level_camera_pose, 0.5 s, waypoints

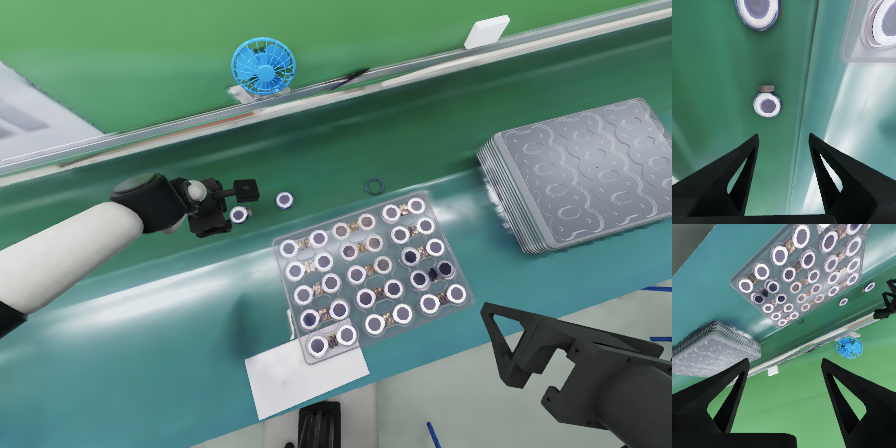R 209 289 -33, -10 87 48, -95 -23 21, 90. L -260 542 162, 0 100 0, 33 0 -95, 61. Camera 589, 0 97 26, 100 0 0
R552572242490587548405477521090 L435636291500600500533500405061

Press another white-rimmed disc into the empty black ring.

R557587259470588536434453559090 L435636291500600499533500405062
